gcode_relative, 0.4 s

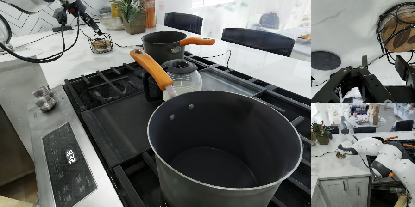R 828 -93 120, 43 -32 -85, 68 73 8, 44. Camera -58 -641 333, 80 25 -54, 26 -96 -5

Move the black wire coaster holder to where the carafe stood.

G91 G1 X12.5 Y-8.1 Z-28.6 A-0.2 B-0.2 C0.5 S43.6
